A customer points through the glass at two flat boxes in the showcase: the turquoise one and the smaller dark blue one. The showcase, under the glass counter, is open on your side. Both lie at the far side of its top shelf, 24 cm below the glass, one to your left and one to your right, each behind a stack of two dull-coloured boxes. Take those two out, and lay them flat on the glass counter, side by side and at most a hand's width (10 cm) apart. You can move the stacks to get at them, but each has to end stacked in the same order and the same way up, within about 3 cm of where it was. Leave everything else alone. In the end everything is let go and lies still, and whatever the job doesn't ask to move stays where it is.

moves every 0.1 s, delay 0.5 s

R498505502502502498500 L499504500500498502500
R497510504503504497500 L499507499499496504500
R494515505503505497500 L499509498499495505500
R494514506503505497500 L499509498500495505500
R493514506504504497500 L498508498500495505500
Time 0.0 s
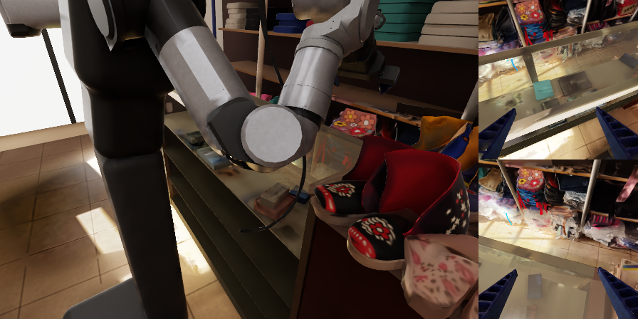C529 R573542411551558563576502436104e508544335 L432541532581557515520498402103e337499469

R493513505504504496500 L499508498499496504500
R493514504503504496500 L499509498499497503500
R492514505503504497500 L498510498499497503500
R492514505503504497500 L498511497499496504500
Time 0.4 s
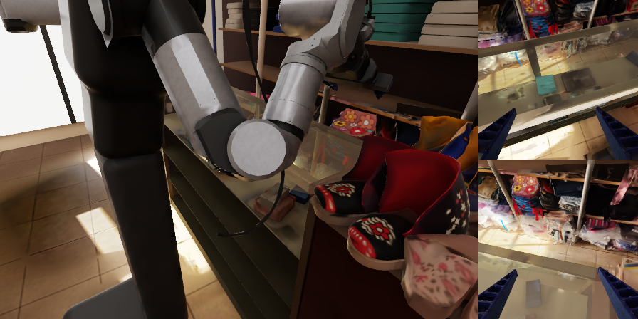C529 R573546413559553561572501430104e502549335 L431544532576562521528499404103e337496468

R492514505503504497500 L499510497499496504500
R491513504503504496500 L499510497499497503500
R490513502503503496500 L499510498499498502500
R489513502503503497500 L498510498498498502500
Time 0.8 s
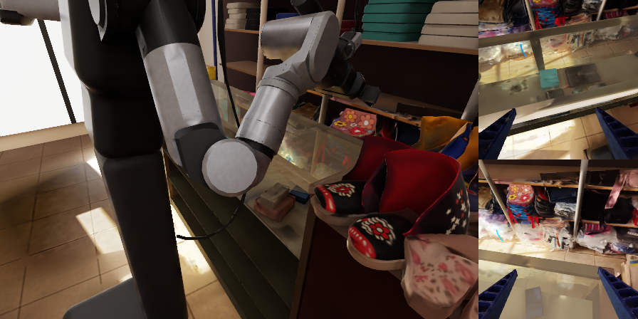C529 R571551414566546560567501426104e491556337 L430548532572565525533500406103e337491467

R490513501503504497500 L498510498499497503500
R488511501502503497500e470499495 L498510498499497503500
R487511499502502497500e473495489 L499510496
R487510499502501496500 L499510498499498501500
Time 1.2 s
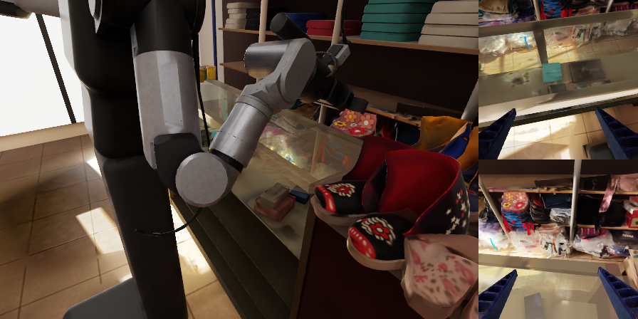C529 R568556416572539558562500422104e478560340 L430552531567568528538500407103e338486468

R487511498502502497500 L499510498499498502500
R487510497502502498500 L499510497499499502500
R486508496502501498500e479490486 L498510497499499501500
R486507495501501498500e482487483 L498510497499498501500
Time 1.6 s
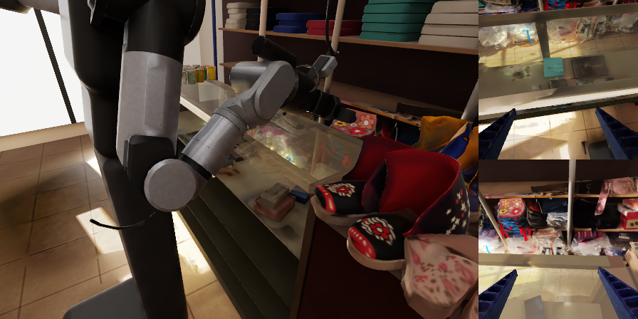C529 R564560415577533555559500419104e465561340 L429555531564571529541500409103e339483469

R486507496501500498500 L499510498
R486505495502500498500 L499510497499499501500
R487505492 L498510498
R487505492500500499500e485486486 L499510498499499501500
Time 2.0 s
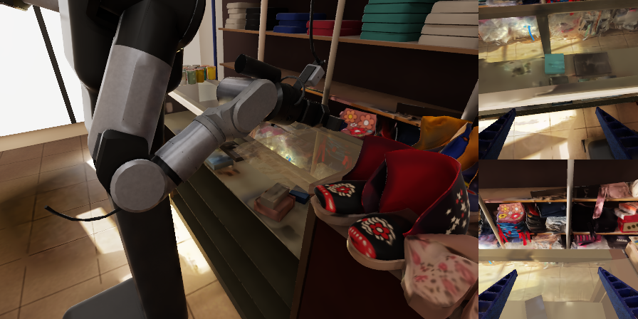C529 R559563414580527554556500417104e453558337 L428559530562572531544501410103e339481471

R487502493501499498500e486485486 L499510498
R485504494 L500509498499499501500
R486504493501500499500 L499509498
R487502493501500498500 L500509498
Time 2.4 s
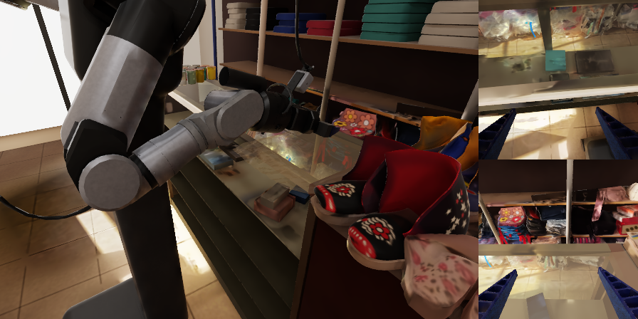C529 R554565412580524554556500417104e447554333 L428563530561573531545501411103e340481472

R487503492e488484489 L499510498500499500500
R487504492500499499500e490483488 L499509499e497511499
R486502494 L500509498499499499500
R487503492501499499500 L500509499
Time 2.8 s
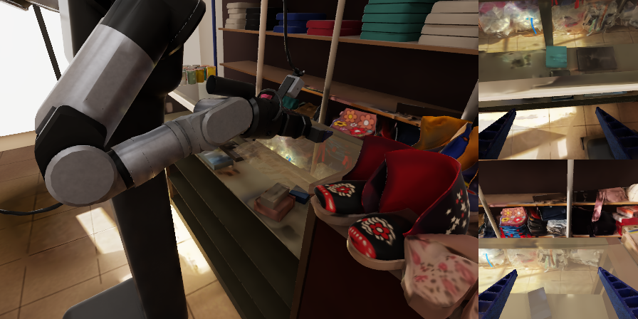C529 R548566409581520555557500418104e440548328 L427567529559574532547501412103e340483473

R487502492 L499509499500498500500
R487504491500499500500 L499509499
R487503492500498499500 L500509498
R487503492 L499509499
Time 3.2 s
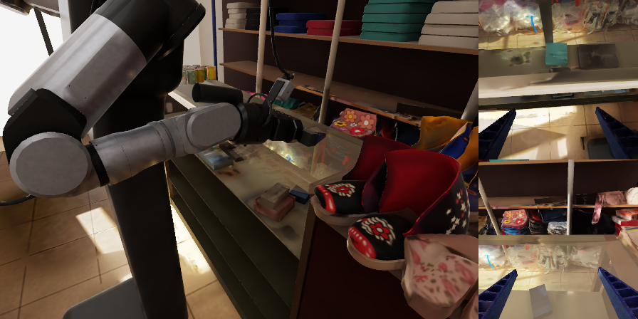C529 R544566406581519556557500418104e435543326 L427570529559574532547500412103e339485474

R487504492501499499500 L499509500500499499500
R487503492 L499509500
R487504491 L499509499
R487503492500499499500 L499509499500498499500
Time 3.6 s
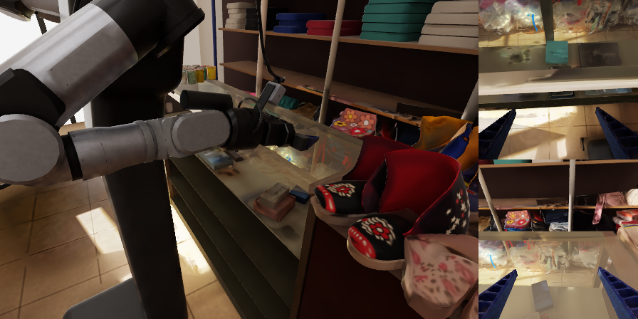C529 R539566403580516558559500419104e429536324 L427574529558574533549501413103e338489474

R487503492 L499510499
R487504492501499499500 L499510499
R487502493 L499509499
R487503492500499499500 L500509500501499499500
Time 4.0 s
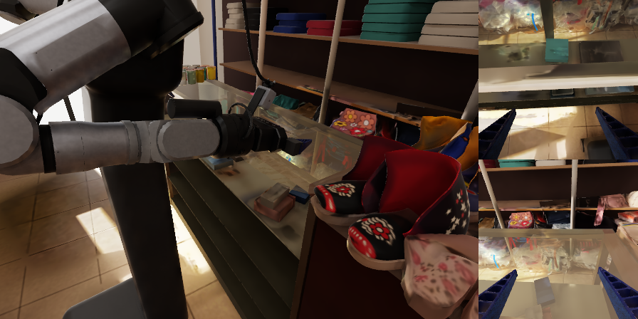C529 R533567400579514559560500420104e425530323 L426578528558574534549501413103e338493473

R487503492 L500509500501499498500
R487504491501499499500 L500510499
R487503492 L499510499501500498500
R487503492500499499500 L500509499
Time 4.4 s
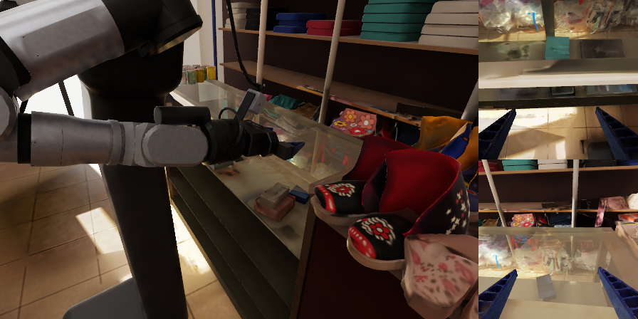C529 R528567397579511561561500421104e422524323 L426581528559573535550501414103e337497472

R487502492 L499510499
R487503492501499499500 L500509500500499498500
R487503492e501490495 L499509500
R487505492500499500500e502491494 L499510499501500498500
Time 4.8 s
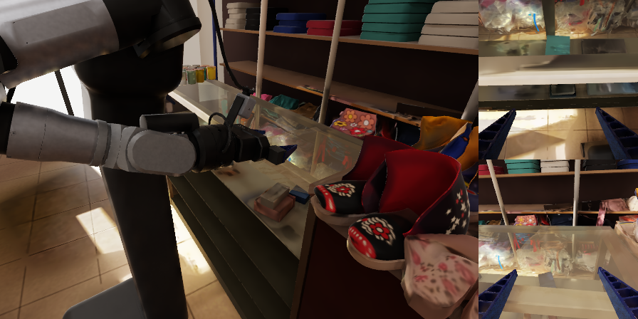C529 R524568394578509562562500422104e419520323 L426585528560571536550501414103e337501471

R486505493501499500500 L500510499e500512493
R487505493501499499500 L499510499501499498500
R488508494 L500509500
R488509494500498500500 L500510499501500498500
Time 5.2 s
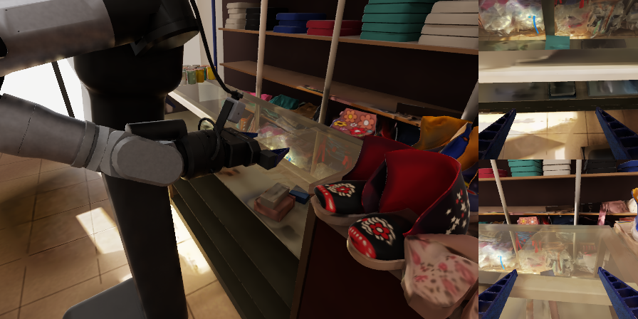C529 R519568391578507563563499422104e418516323 L426588528561570537551500414103e337505469

R490511495 L501509500501500498500
R491513497499498501500 L500510499501500498500
R494514500 L501509500502500497500
R496514501499498501500 L500510499
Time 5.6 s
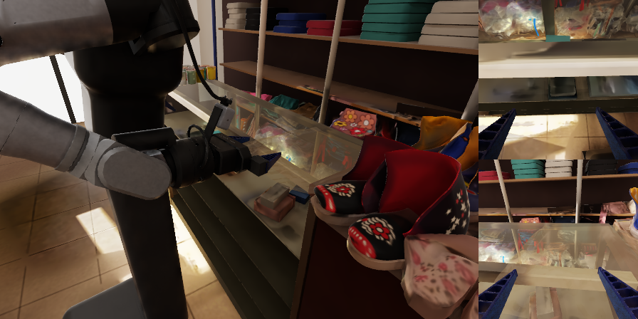C529 R514570388577505564564500423104e418514322 L426592527563568538551500414103e337509467

R497514501499498501500e507506495 L500510499501500498500
R498515502498498502500 L500509499501500497500
R499515504 L499511499501500498500
R500515504499498501500 L500510499501500498500
